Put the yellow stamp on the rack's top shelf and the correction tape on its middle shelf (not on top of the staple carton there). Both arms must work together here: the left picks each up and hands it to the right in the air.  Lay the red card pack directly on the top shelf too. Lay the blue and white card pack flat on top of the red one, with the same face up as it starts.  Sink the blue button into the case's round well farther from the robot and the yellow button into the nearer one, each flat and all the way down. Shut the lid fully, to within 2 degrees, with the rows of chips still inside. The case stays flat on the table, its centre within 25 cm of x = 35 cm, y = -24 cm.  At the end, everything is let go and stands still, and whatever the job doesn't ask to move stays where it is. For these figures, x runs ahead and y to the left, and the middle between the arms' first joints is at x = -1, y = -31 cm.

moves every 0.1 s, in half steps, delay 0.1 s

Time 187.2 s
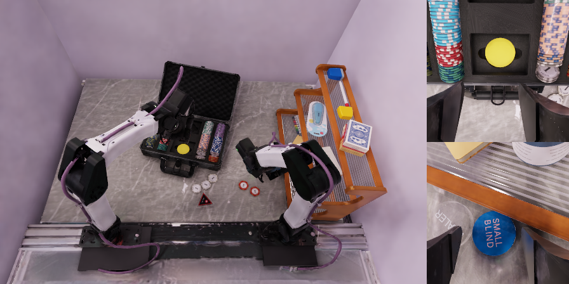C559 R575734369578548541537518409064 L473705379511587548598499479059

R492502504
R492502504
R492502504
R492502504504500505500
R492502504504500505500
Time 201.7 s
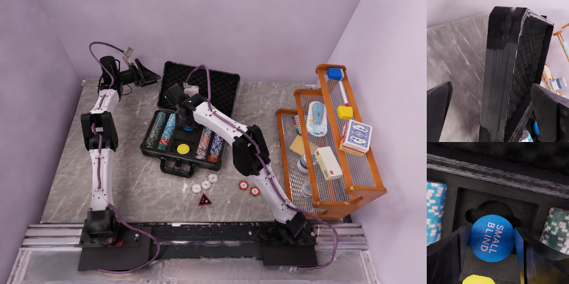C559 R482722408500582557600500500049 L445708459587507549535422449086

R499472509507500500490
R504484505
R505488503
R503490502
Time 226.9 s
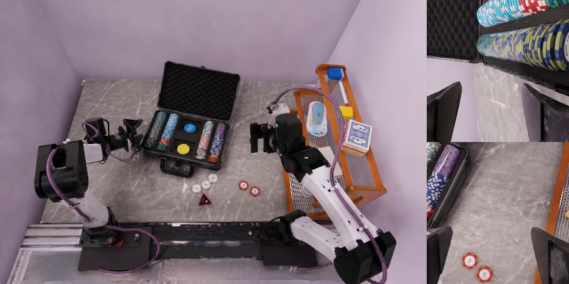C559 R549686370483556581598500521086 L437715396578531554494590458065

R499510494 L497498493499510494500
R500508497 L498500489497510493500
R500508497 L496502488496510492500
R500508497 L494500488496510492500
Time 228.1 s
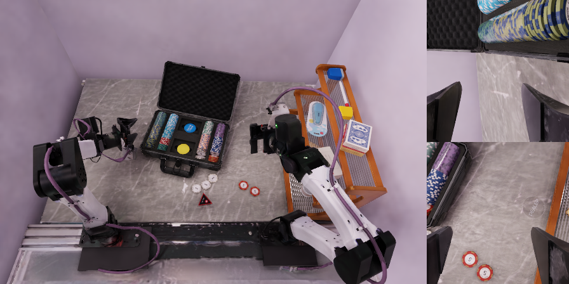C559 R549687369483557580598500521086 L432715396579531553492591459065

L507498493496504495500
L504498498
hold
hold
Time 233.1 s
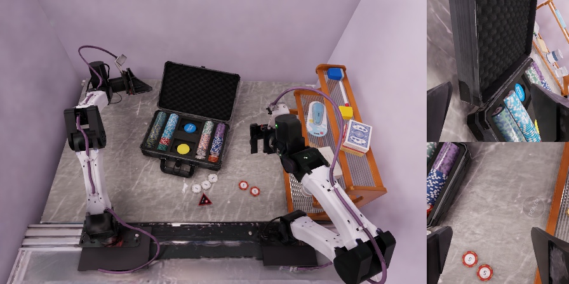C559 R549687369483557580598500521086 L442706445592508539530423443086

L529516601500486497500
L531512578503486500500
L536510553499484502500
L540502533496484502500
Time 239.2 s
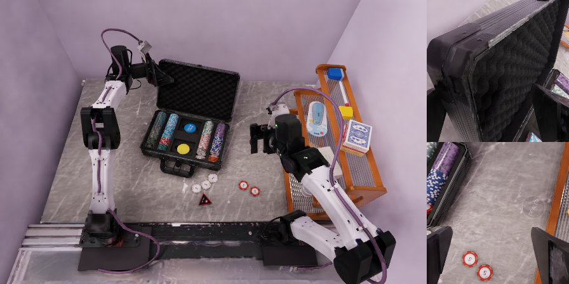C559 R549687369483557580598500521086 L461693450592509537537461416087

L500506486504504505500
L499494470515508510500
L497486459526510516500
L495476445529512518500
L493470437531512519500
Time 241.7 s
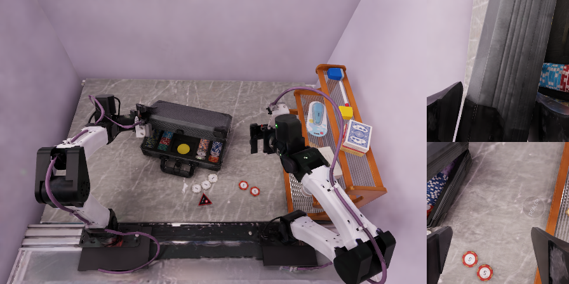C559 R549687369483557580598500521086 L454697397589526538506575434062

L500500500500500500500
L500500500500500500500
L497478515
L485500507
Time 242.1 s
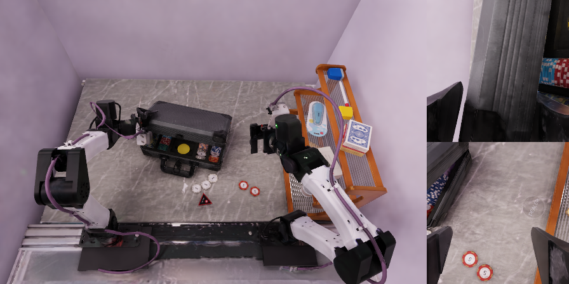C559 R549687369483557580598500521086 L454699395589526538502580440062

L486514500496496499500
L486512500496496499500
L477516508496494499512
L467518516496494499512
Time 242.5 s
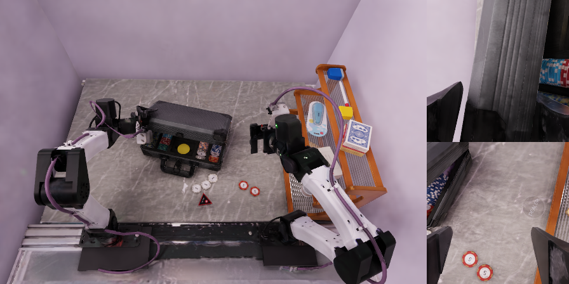C559 R549687369483557580598500521086 L454698396589526539502581441063

L458522514494488501509
L449524513492484501500
L441526517492478504500
L437530519493474507500
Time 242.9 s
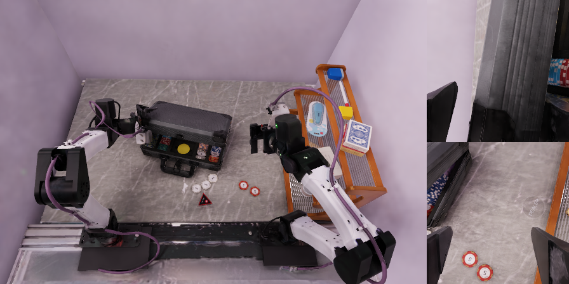C559 R549687369483557580598500521086 L454698396589525538502581441074

L437530519493474507500
L435536515494474508500
L438540512497476510500
L438544508500476510500
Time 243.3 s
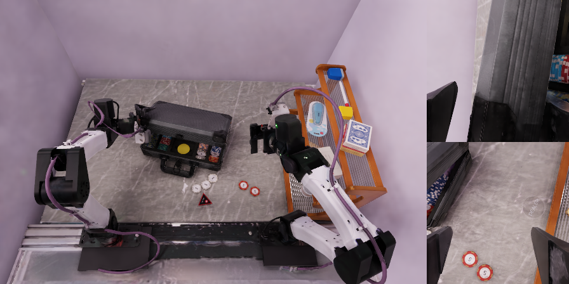C559 R549687369483557580598500521086 L453699396588525540503581441074

L439544506504478512495
L438542508505480513495
L439538511508480513500
L442532513508480513500
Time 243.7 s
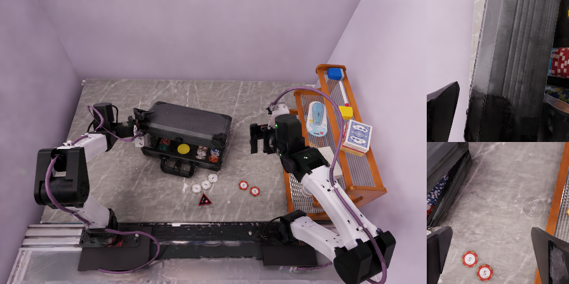C559 R549687369483557580598500521086 L451702395587526541503581442070

L445532512505482511500
L449528513501482508500
L451526514500482510500
L451526514499482509500
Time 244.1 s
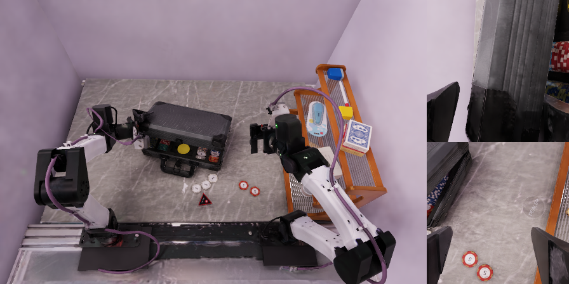C559 R549687369483557580598500521086 L450703395587526542502583445070

L451526514499482509500
L456524510498482506500
L474522506497488505500
L489516502496494502500
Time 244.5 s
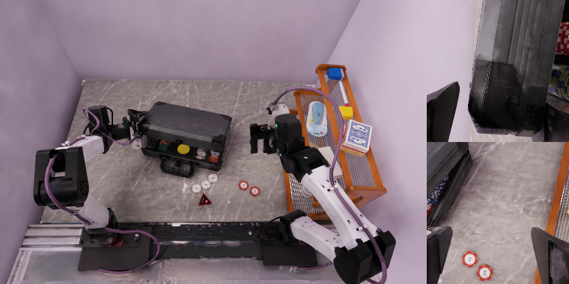C559 R549687369483557580598500521086 L445705396583528548503584445070

L498506503
hold
hold
L502496501
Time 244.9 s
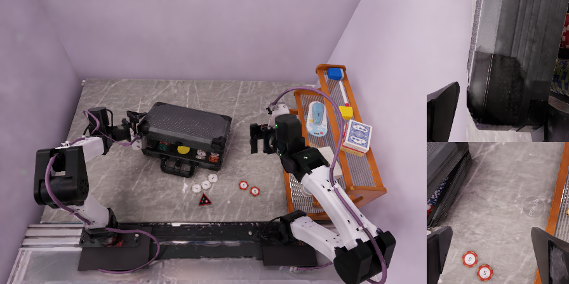C559 R549687369483557580598500521086 L444706397582530549503583444070

L502496501
L502496501
L502496501
L502496501
L502496501
L502496501
L500518490503502502500
L499540480508502506500
L497552473513502509495
L496562468515504510495
L490544476515504510500
L486532482514504508500
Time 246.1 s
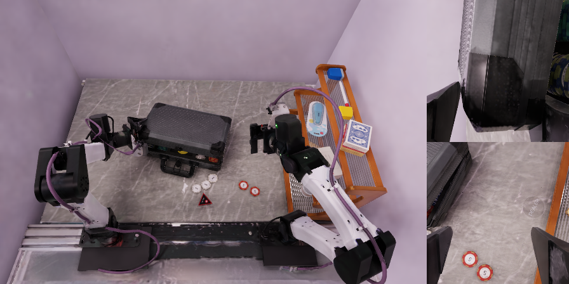C559 R549687369483557580598500521086 L443712394581530551500586449067

L476520493511504505500
L467510501509502504500
L476500503508504503500
L476496503506504502500
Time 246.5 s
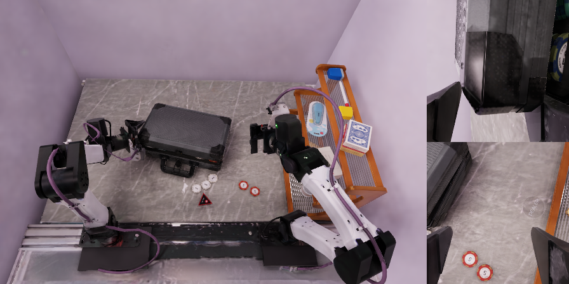C559 R549687369483557580598500521086 L439716394579530553497589454065

L482490505506506499500
L479486505506508499500
L490494497501508496500
L500506486495510494500
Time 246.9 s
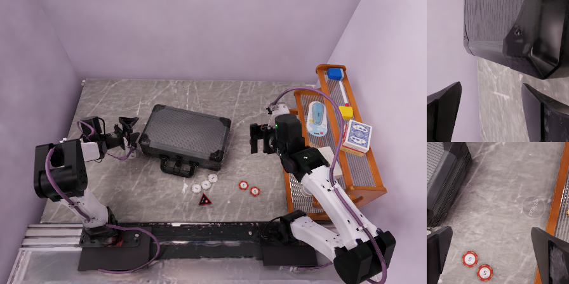C559 R549687369483557580598500521086 L432713398577530556495591459065

L505512479491510491500
L499510480491510491500
L497506483493508493500
L497506483493510493500
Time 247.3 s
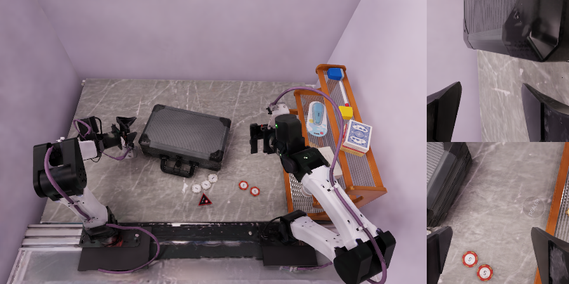C559 R549687369483557580598500521086 L430714397577530556494591459065

L507506480493510493500
L514508480491510491500
L517508480491508491500
L518506481491508491500
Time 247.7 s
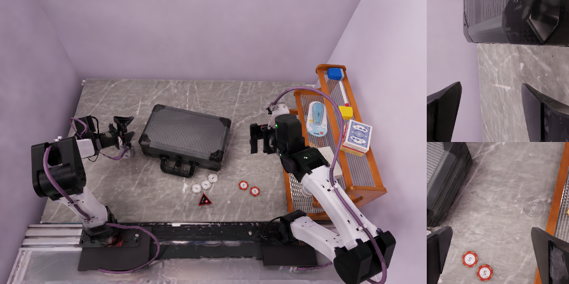C559 R549687369483557580598500521086 L428714398577531556494591459065

L517506483493508490500
L517506483493508490500
L514504483493508493500
L511506488495506494500
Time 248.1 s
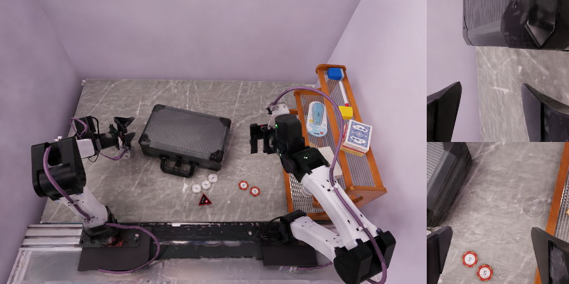C559 R549687369483557580598500521086 L429714397579530554495590458065

L507504493
hold
hold
hold
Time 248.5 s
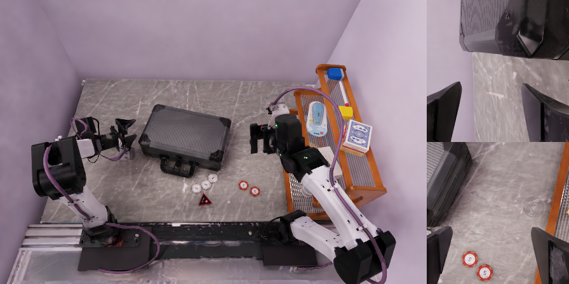C559 R549687369483557580598500521086 L431715395581529551496590456065

L498498503
L498498503
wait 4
L482482497487494494504
L467464494473488483500
L456456483458482473507
L454454472448480466505
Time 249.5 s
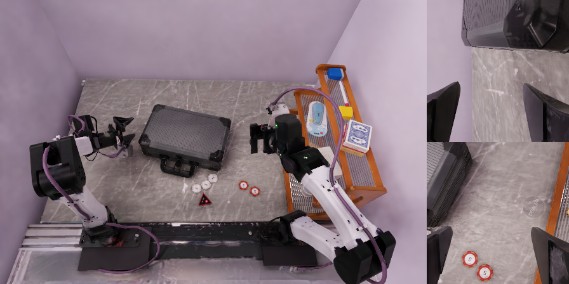C559 R549687369483557580598500521086 L427712396580529553499588452069

L463470459438482459507
L469486454429482455505
L473488449426482452507
L476488444424482451500
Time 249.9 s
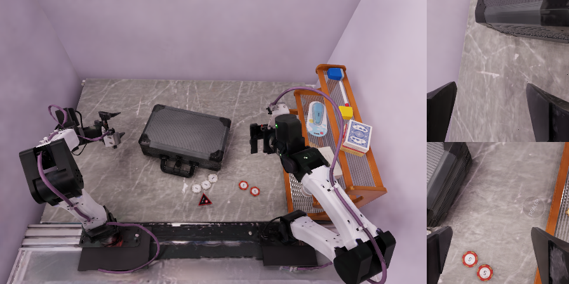C559 R549687369483557580598500521086 L417705394578530555519572433078

L490496451440488460500
L504504459458494470500
L517510466473498479500
L517508476482500485500
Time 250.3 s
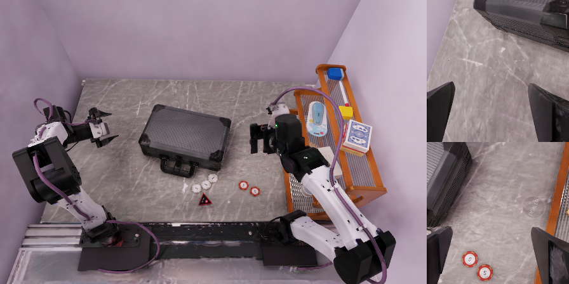C559 R549687369483557580598500521086 L414704391578531554531555423080

L513504482486500488500
L510504485490500490500
L508504489491500491500
L506502495496500495500
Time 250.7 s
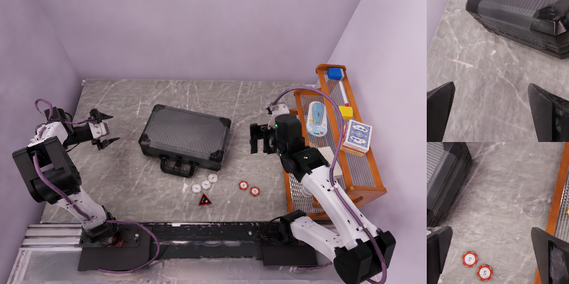C559 R549687369483557580598500521086 L415704389580531552533550420080

L503502495
hold
hold
hold
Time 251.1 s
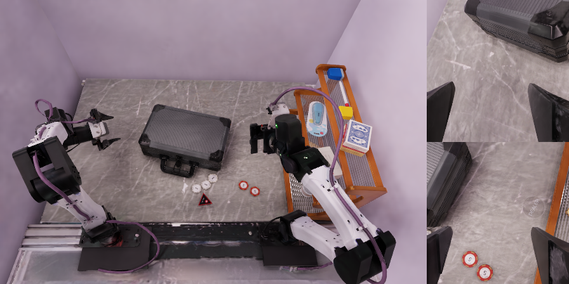C559 R549687369483557580598500521086 L415704388580530552534548419080

L501504498
hold
hold
hold
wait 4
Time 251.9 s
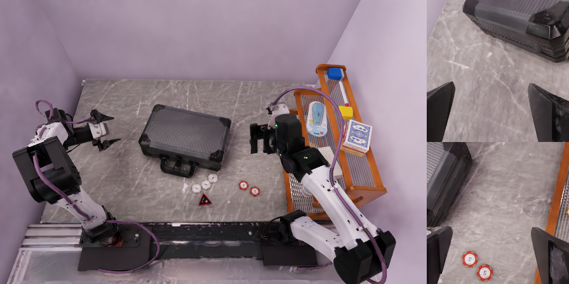C559 R549687369483557580598500521086 L416705388580530551534547419080

hold
hold
hold
hold
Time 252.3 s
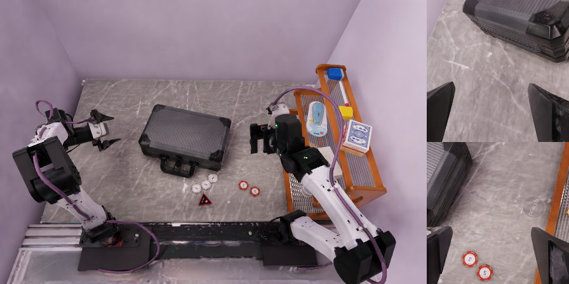C559 R549687369483557580598500521086 L416705388580530551534547419080

hold
hold
hold
hold
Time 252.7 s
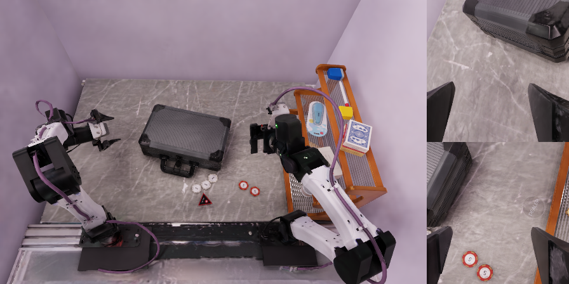C559 R549687369483557580598500521086 L416705388580530551534547419080

hold
hold
hold
hold
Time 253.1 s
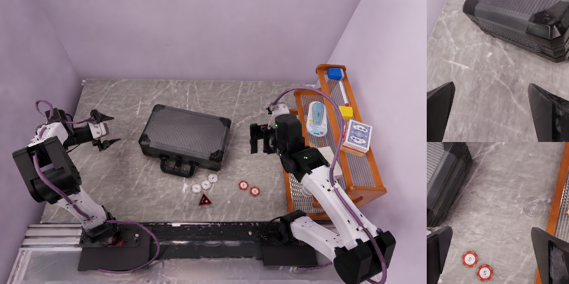C559 R549687369483557580598500521086 L416705388580530551534547419080

done
